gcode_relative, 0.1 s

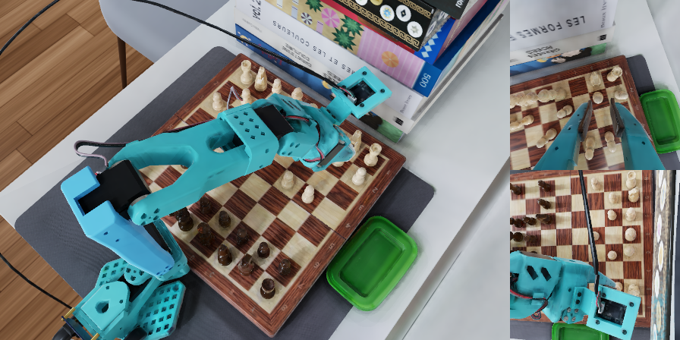R 259 -76 89, 63 -15 -77, -23 -97 0, 16. Camera -4 -174 548, 33 30 -89, 66 -75 -1

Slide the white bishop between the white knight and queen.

G91 G1 X3.1 Y-0.2 Z-1.8 A0.1 B0.0 C0.2 S22.3
